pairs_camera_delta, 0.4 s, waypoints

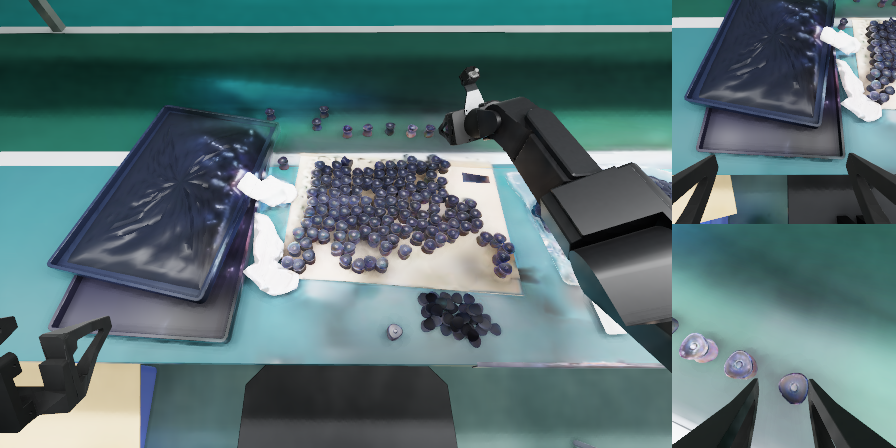R 264 -223 692, -23 -20 95, 94 -30 16, 38. L -296 108 311, 0 -27 96, 100 0 0, 99. Base. Camera 522, -1 -49 -87

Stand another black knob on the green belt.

R: position x=-5 y=+27 z=-44 rotation rx=+0.7 ry=-1.8 rz=-2.1 grip=+2 | L: position x=+0 y=+0 z=+0 rotation rx=+0.1 ry=+0.0 rz=+0.0 grip=-1 | base forward=+0 left=+0 turn_left=+0.1
